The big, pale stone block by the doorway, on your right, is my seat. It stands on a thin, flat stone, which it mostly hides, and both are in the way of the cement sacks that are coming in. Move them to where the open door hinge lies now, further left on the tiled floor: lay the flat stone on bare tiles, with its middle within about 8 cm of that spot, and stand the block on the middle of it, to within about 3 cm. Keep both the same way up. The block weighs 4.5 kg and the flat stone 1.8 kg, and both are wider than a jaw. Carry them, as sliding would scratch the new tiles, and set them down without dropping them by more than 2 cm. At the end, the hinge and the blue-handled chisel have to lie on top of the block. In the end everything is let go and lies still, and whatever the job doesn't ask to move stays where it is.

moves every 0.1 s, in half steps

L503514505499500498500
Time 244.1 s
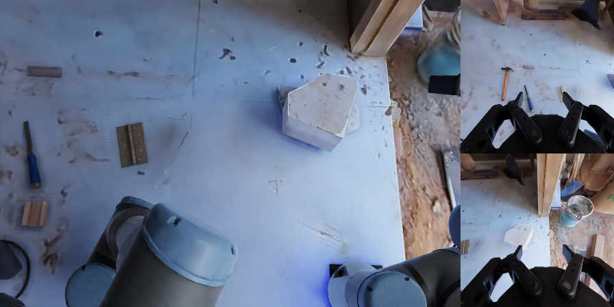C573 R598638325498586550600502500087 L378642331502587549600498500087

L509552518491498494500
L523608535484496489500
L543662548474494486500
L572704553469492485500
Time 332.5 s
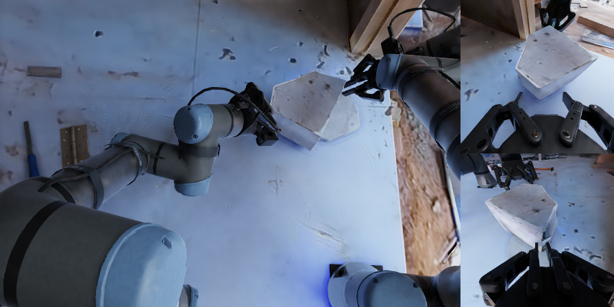C573 R578720363426567493490500600019 L528719343558574535551501414087

hold
hold
hold
R512500497500502500493 L494502499500504500500
R523502495500506500493 L486502497499508503500
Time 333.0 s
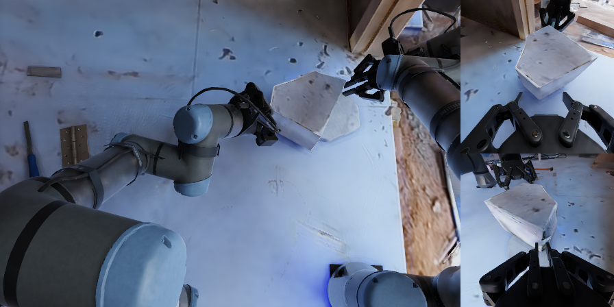C573 R579720363426567494491500600016 L527719342558574534550501413087

R532502494500508500493 L482504497499510503500
R528504489500512500500 L484502501499512503500
R527504487500514500500 L488504503499514503500
R526504481500518500500 L487504506499518503500
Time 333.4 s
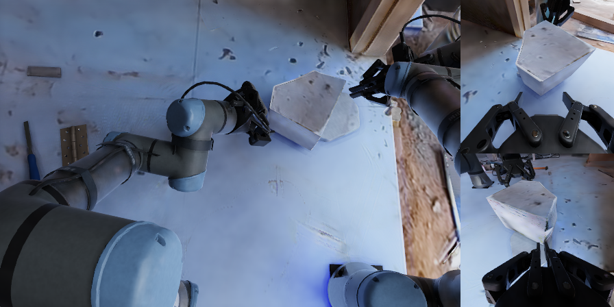C573 R583721361426567498498500600012 L525720342559575529544501410087

R527504483500518500500 L488504508500518504500
R519502485500512500500 L491502508499512503500
R517504486500512500500 L494504509499512503500
R518504484500512500500 L494504509499512503500
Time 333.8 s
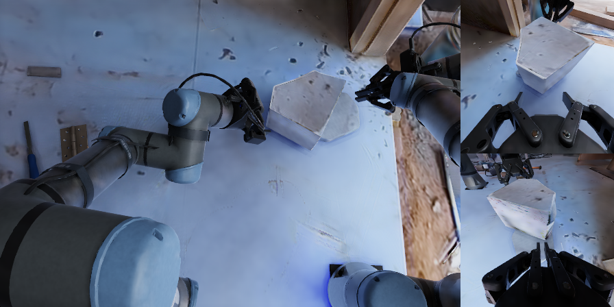C573 R588722358426567505507500600012 L523721344560577523534501406087

R523506476500516500500 L491506513500516504500
R523506476500514500500 L491508513500516504500
R523506476500514500500 L493508514499516503500
R515504486500510500500 L495506508498510501500
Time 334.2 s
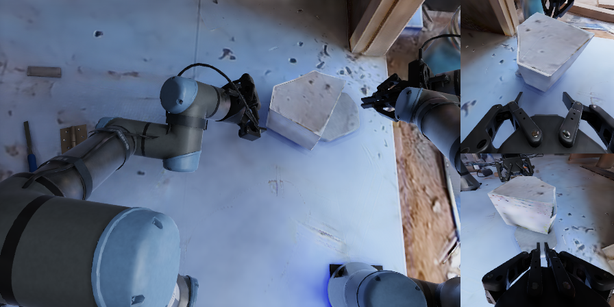C573 R592723354426567512516500599012 L522722346560578517525502403087

R514504484500510500500 L497504509498510501500
R512506482500512500500 L495506510499512503500
R519508474500514500500 L494508516500516504500
R519506474500514500500 L494510513499514506500
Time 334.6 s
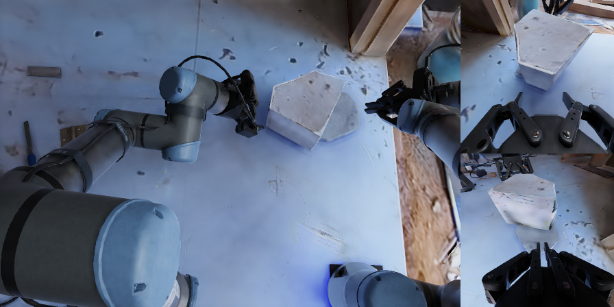C573 R594724350428567517523500597012 L521723348560579512517502402087

R519506474500514500500 L495510515498514504500
R515506479500512500500 L496508512499512503500
R513506480500512500500 L496508512499512503500
R514506477500512500500 L498508511499512503500
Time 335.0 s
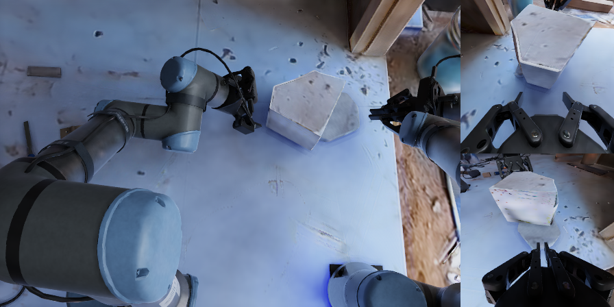C573 R597725346429567523531500595012 L520725350559580507509502400087

R516508473500514500500 L497510514499514503500
R514510474502514499500 L497510514499516503500
R513508475502514499500 L496508512499514503500
R510506479500510500500 L498506511499512503500
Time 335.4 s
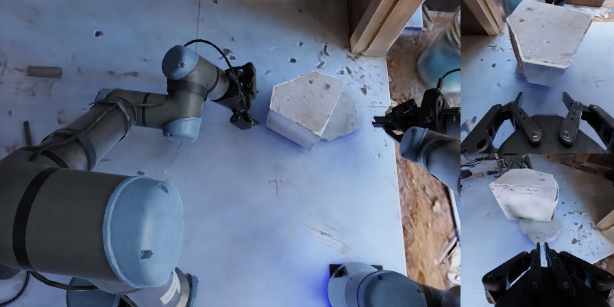C573 R600727342431567529539500592012 L520727352558581501500501400087

R510506482500510500500 L498508508499510503500
R508508483500510500500 L500508507499510503500
R507508481500510500500 L500508507499510503500
R506506484500508500500 L502506506499510503500
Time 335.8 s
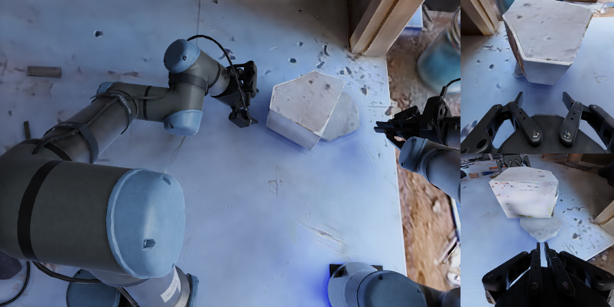C573 R601728338433567533544500590012 L520728353557582498494501400087

R506506487500508500500 L502504506499510503500
R504506488500508500500 L500504504499508503500
R504506488500508500500 L500504504499506503500
R504504488500506500500 L499506503498506501500
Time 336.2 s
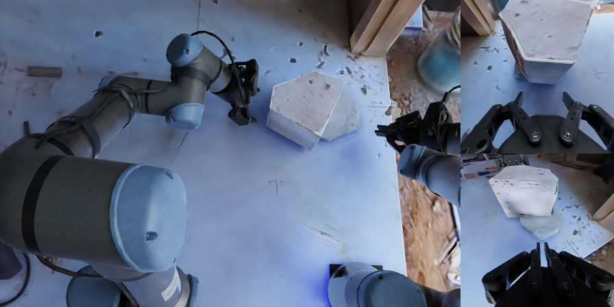C573 R602728337434567536548500588012 L520728354555583495490501400087

R503504491 L499504503
R503504493500504500500 L499504503500506500500
R501504494500506500500
R502506492500506500500 L501502502501506502500
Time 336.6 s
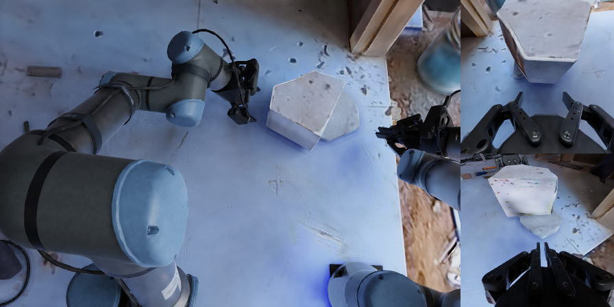C573 R602729335436566538551500586012 L520729354555583493487501401087

R502506492 L503504501
R502506492499504498500 L503504501499506503500
R500504493
R498504494500504500500
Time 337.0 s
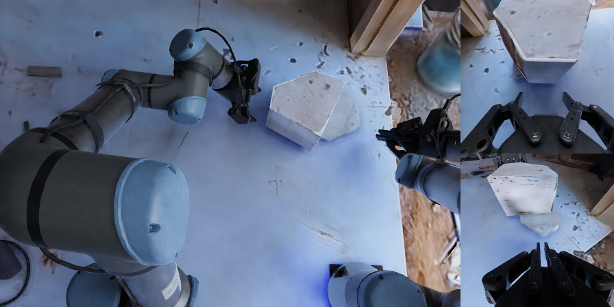C573 R602730334437567539553500585012 L520729354554584492484500401087

R500502496500502500500 L500502500500504500500
R500504496500504500500 L501502502
R501506494 L501502502500506500500
R500504496500504500500 L503502501
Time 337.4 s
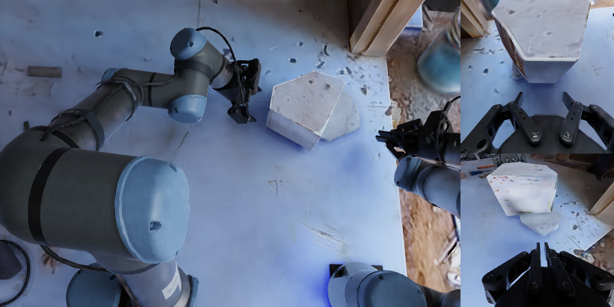C573 R602730333438567541554500584012 L520730355554584490482500402087

R500504496 L502502499498504501500
R500504493498504501500 L502504499
R500506493 L501502502499504503500
R500506493500504500500
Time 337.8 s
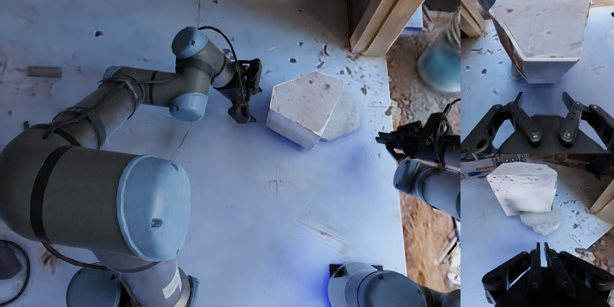C573 R602730332438567541556500583012 L520730355553584489481499402087

R501504497
hold
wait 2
L502506496500502500500
L506512491
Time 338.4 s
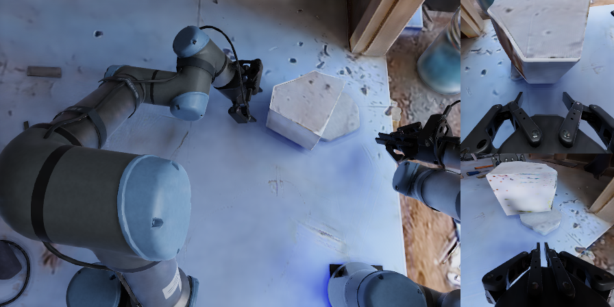C573 R602731332439567542557500582012 L521731354552584489479500402087

L509514487
L512514490
L514514496
L513514499
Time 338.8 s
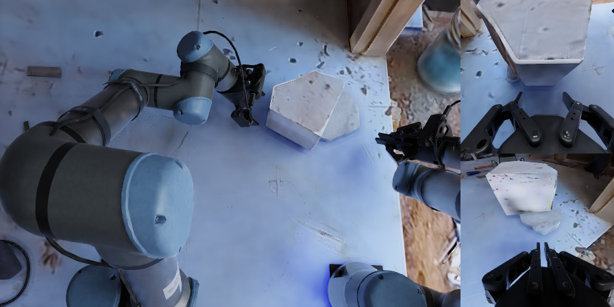C573 R602731332439567542557500582012 L522733353552584488479500402087

L512510497
L512506497
L515504497
L516502499
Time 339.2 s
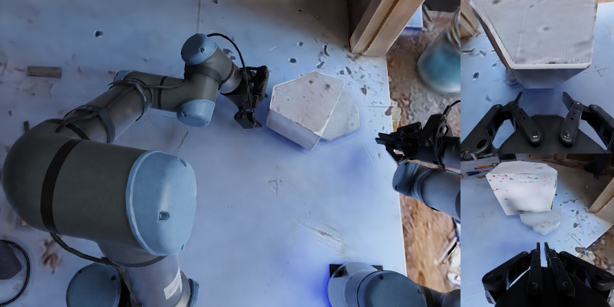C573 R602731332439567542557500582012 L525735352552584488479499402087

L513498501
L513498501
L511498502
L510500501
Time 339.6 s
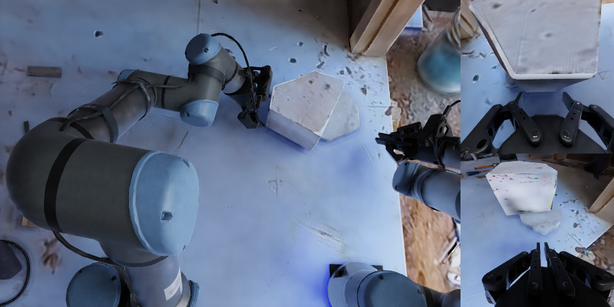C573 R602731332439567542557500582012 L527734352552584488479499402087

L507500503
L508500502
L507500503
L507498503
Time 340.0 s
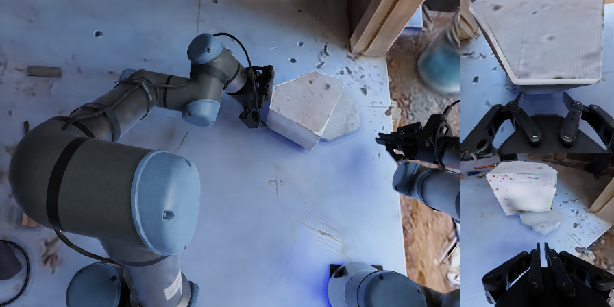C573 R602731332439567542557500582012 L528735353552584488479499402087

L507498503
L506498501
L506500501
L503498501
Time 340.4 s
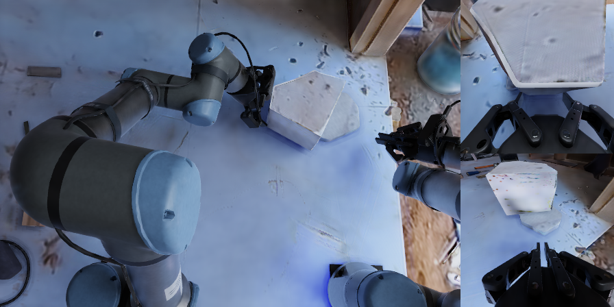C573 R602731332439567542557500582012 L529735353552584488479499402087

L504498500
L504496500502502499500
L506496498
L507496500
L507496500
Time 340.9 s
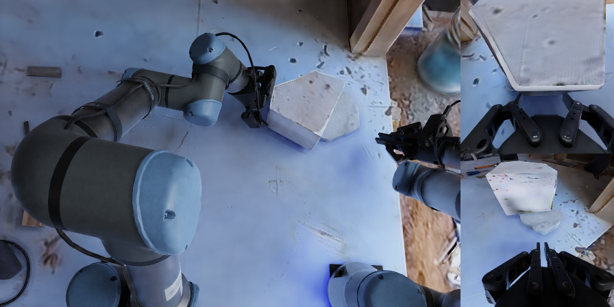C573 R602731332439567542557500582012 L529734353553584488478500402087

L507496500
L507498500
L509498499
L509498499
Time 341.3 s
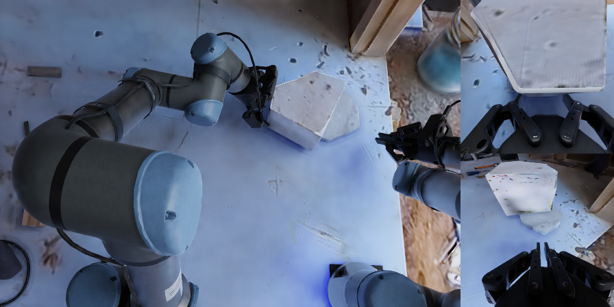C573 R602731332439567542557500582012 L530734353553584488478500402087

L506498498
L506498498
L508498497
L508498497
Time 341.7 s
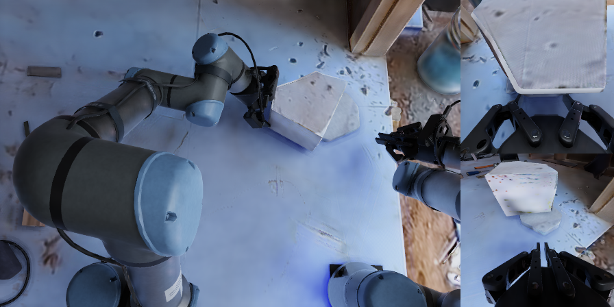C573 R602731332439567542557500582012 L531734352553584488478500402087

L504498500
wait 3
L504500500
L507500500
L510500501
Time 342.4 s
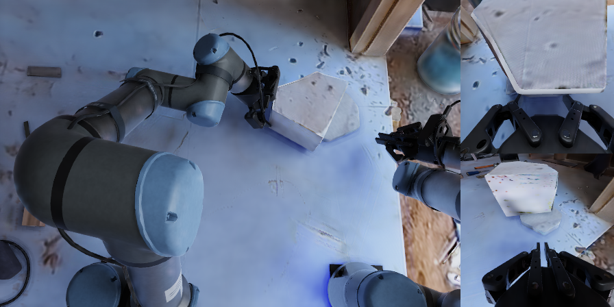C573 R602731332439567542557500582012 L531734352553584488478500402087

L512498500499502498500
L513498499
L518498498
L522500498502502499500
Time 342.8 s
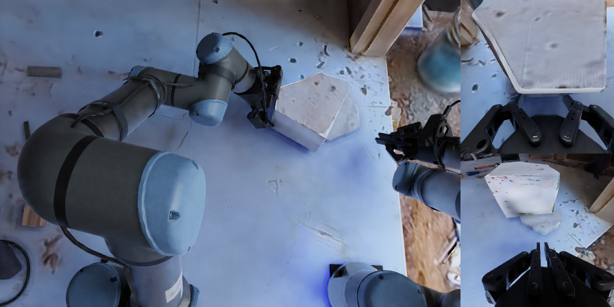C573 R602731332439567542557500582012 L534734352553584487477500403088

L523500499502504499500
L522498498
L522498498
L524498496500502500500
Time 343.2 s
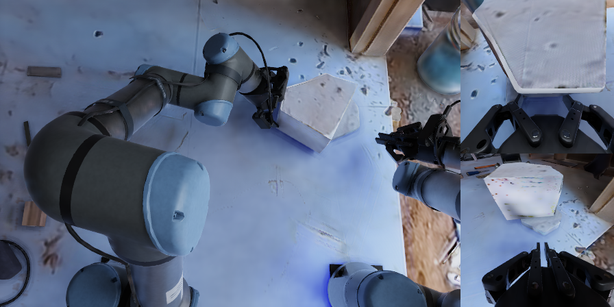C573 R602731332439567542557500582012 L537734352553584487476500403088

L525498498500504500500
L525500498
L522500498
L522500498500504500500
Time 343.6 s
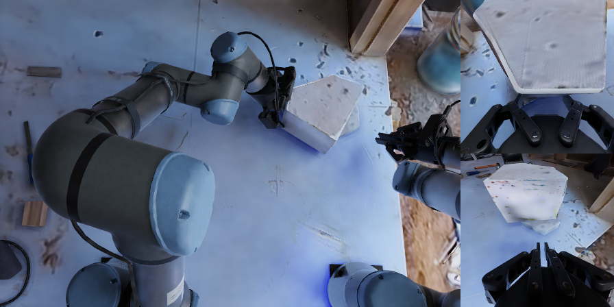C573 R602731332439567542557500582012 L541734352553584486474500403088

L522498498
L525500498
L524500496500502500500
L525500498
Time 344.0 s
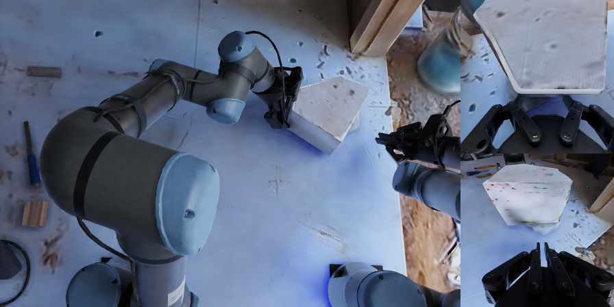C573 R602731332439567542557500582012 L545734351552584485472500404088

L522498498500504500500
L524498496
L522498498500504500500
L525500498
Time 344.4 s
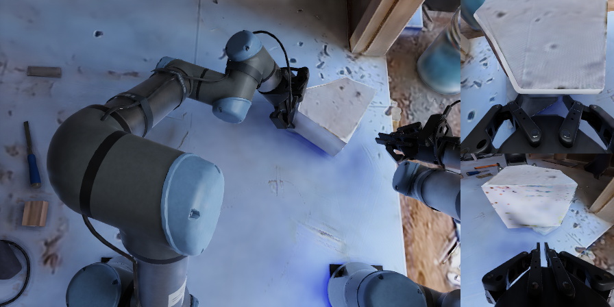C573 R602731332439567542557500582012 L549734351552584484471500404088

L523500499500504500500
L516500499
L515500497
L515500497
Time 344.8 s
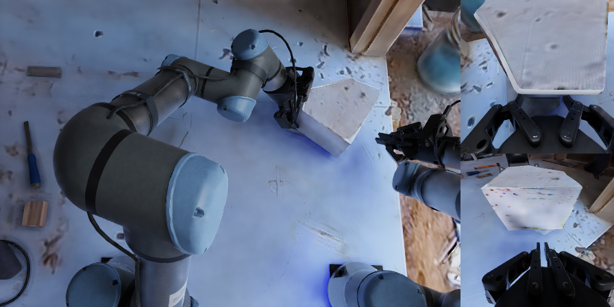C573 R602731332439567542557500582012 L552734351552584483469500405088

L517498496500502500500
L515498497
L513500499
L515500497502502499500
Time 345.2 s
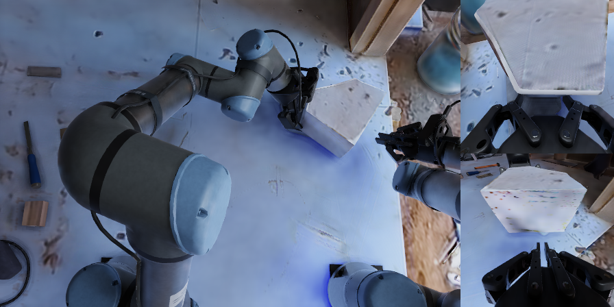C573 R602731332439567542557500582012 L554734351551584483469500405088

L512500500
L511500498
L511500498
L511498498500502500500
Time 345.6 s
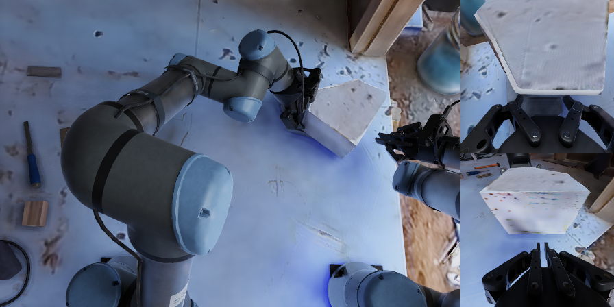C573 R602731332439567542557500582012 L556734350552584483468501405088

L511498498
L509498499
L509500499
L507500500
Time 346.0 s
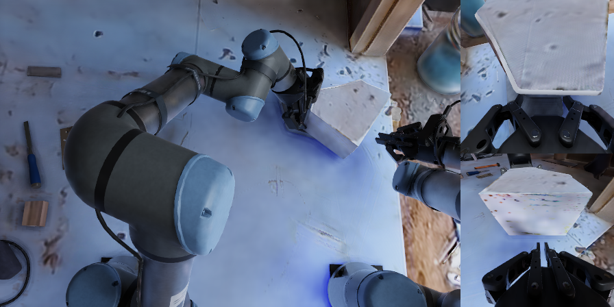C573 R602731332439567542557500582012 L557734350551584483467500405088

L507500500
L507500500500502500500
L509500499
L508500497
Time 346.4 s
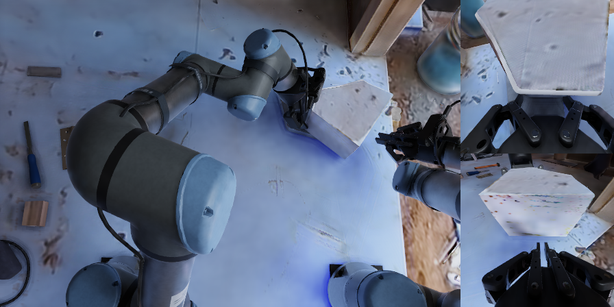C573 R602731332439567542557500582012 L558734350551584482467500406088

L505500497
L506498498
L506498498
L509500499
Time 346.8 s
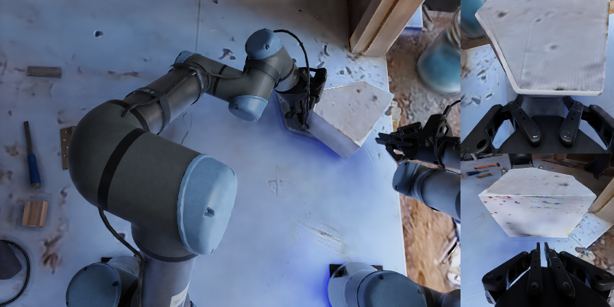C573 R602731332439567542557500582012 L559734350551584482467500406088

L506500498
L507500500
L504500500
hold
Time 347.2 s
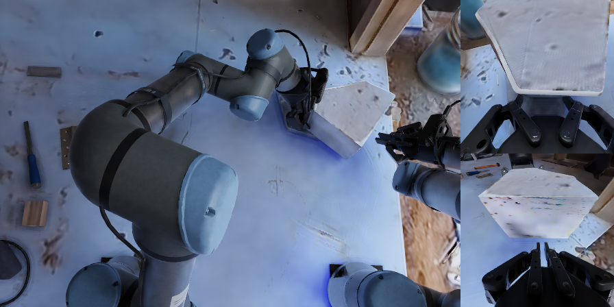C573 R602731332439567542557500582012 L560734350551584482467500406088

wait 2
R499502498
R497504499500502500500
R496504498
R496504498
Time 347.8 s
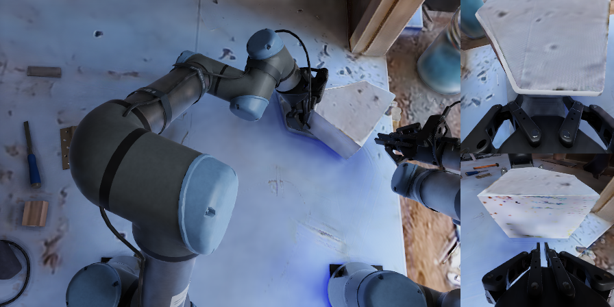C573 R602731332439567543557500582012 L560734350551584482467500406088

R496504498500502500500
R497504499
R496504500498504501500
R497504499
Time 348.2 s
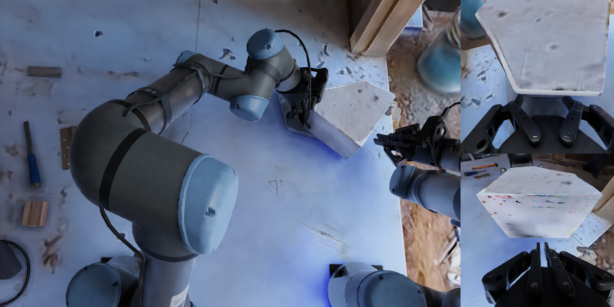C573 R602732332440567543559500581012 L560734350551584482467500406088

R494506499
R496506498500502500500
R496504498
R496504498500504500500
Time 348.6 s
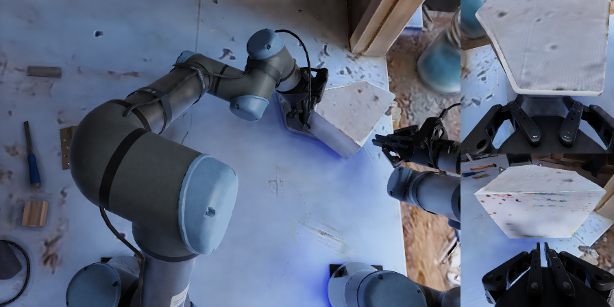C573 R601733331440567544560501580012 L560734350551584482467500406088

R496504498
R497506499
R498506501
R497506502
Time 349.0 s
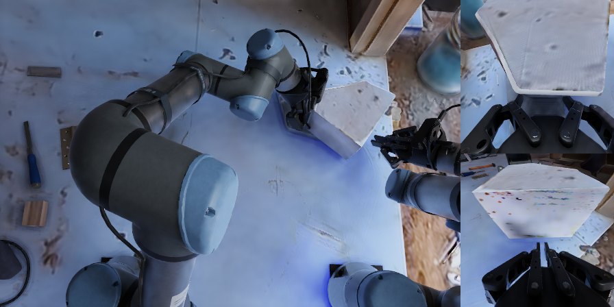C573 R600734331440567545561501580012 L560734350551584482467500406088

R497504502
R497504502
R498506501
R498506501
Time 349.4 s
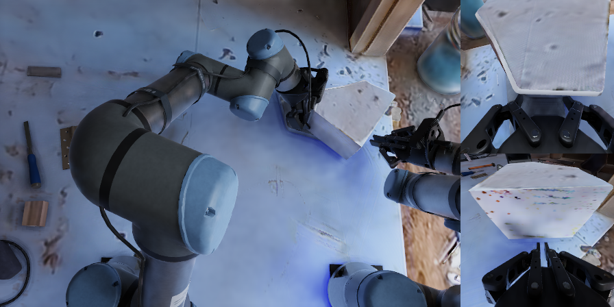C573 R600734332440567545561501580012 L560734350551584482467500406088

R498506501
R497504502
R497506502
R498504501
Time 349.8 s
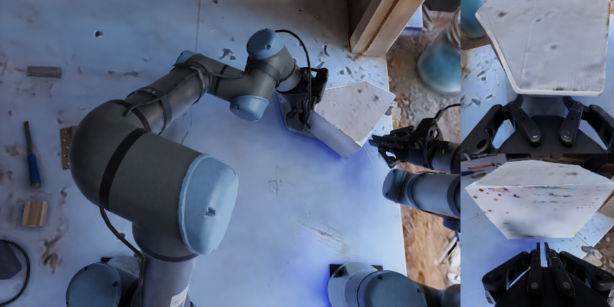C573 R600735332440567545561501580012 L560734350551584482467500406088

R498504501
R498504501
R498506501
R498506501
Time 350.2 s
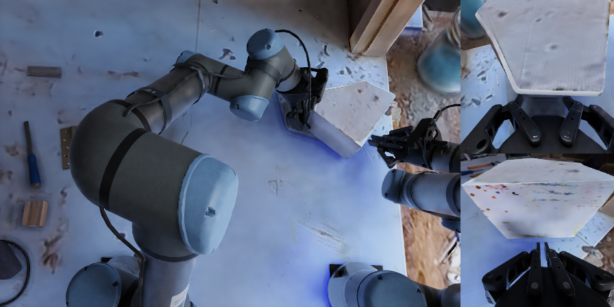C573 R599736332440567545561501580012 L560734350551584482467500406088

R498506501
R498504501
R498506501
R497504502
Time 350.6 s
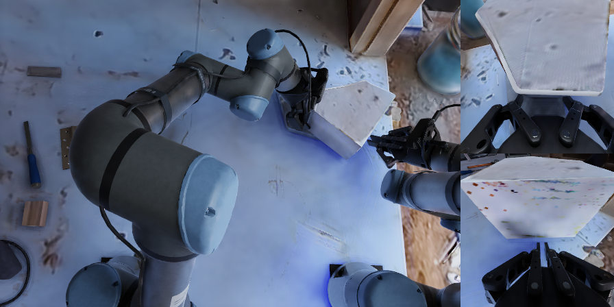C573 R599737332440567545561501580012 L560734350551584482467500406088

R497506502
R497504502
R497506499
R497506499
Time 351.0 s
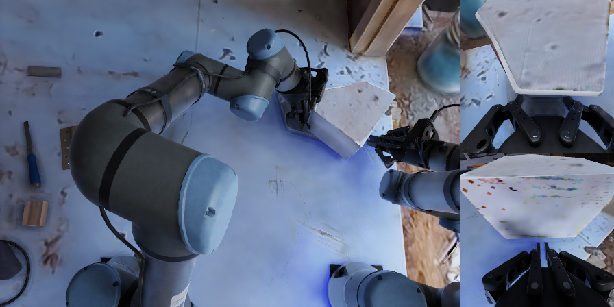C573 R598738333440567545561501580012 L560734350551584482467500406088

R498506501
R497504502
R497504502
R497504502
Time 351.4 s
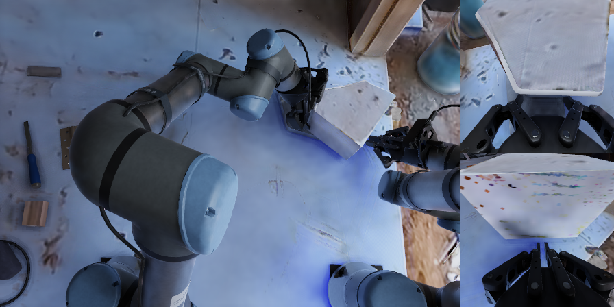C573 R598739333440567545561501580012 L560734350551584482467500406088

R498506501
R497504502
R497504502
R497502502
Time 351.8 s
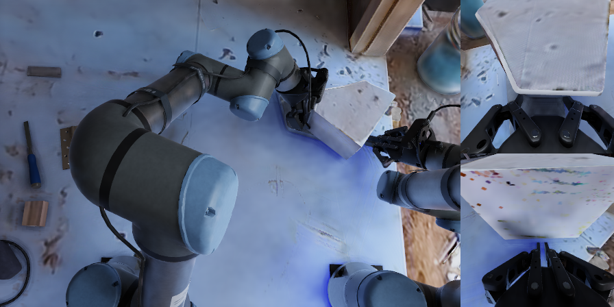C573 R598739333440567545561501580012 L560734350551584482467500406088

R498502504
R498502504
R496502505
R495502503
